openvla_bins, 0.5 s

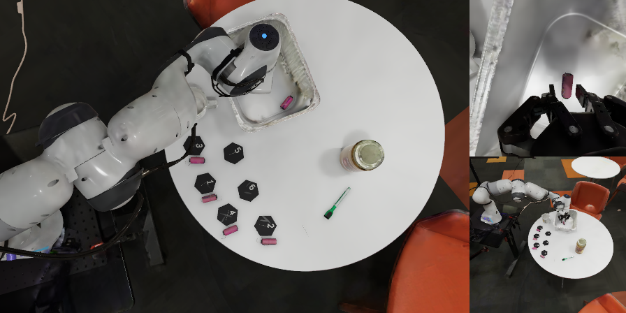R 64 -235 1190, -1 10 100, 73 -68 8, 41. Camera 1207, 0 -9 -100

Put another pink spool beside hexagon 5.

128 129 138 128 128 128 116
